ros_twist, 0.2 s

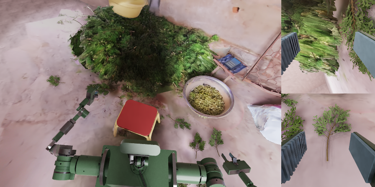R 201 -666 127, 82 14 -56, 17 -99 -1, 55. L 707 437 143, 90 -24 -35, -29 25 -92, 69. Camera -128 -4 1405, 55 2 -84, 7 -100 2

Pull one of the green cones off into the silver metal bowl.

right_twist: {linear: {x: 0.000, y: 0.000, z: 0.000}, angular: {x: 0.00, y: 0.00, z: 0.00}}
right_gripper: {position: 0.055}
left_twist: {linear: {x: -0.010, y: 0.092, z: -0.179}, angular: {x: -0.43, y: 0.31, z: 0.68}}
left_gripper: {position: 0.084}
